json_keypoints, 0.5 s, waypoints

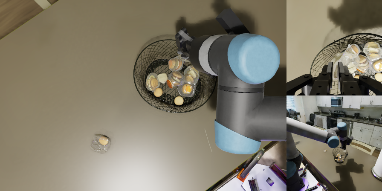R 524 -138 164, 37 7 -93, -91 -18 -37, 7. Camera 412 60 1004, 10 -7 -99, -57 -82 0
{"arm": {"points": [480.6, -147.0, 275.7, 536.9, -135.8, 169.5, 511.9, -140.9, 159.2]}}

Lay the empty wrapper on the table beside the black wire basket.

{"arm": {"points": [460.6, -175.8, 333.2, 514.9, -164.9, 226.1, 494.0, -169.1, 217.5]}}
